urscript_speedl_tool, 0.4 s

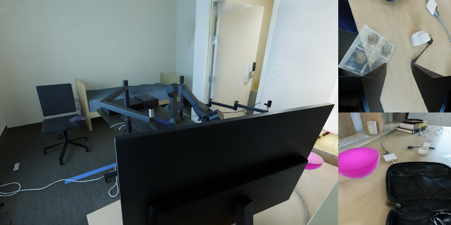R 298 521 873, 45 84 -31, 29 -46 -84, 45. Camera 603, 0 33 94, 100 0 0

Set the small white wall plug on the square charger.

speedl(in_tool([-0.052, -0.130, -0.066, -0.31, 0.29, -1.42]), a=5)
rq_move(104)
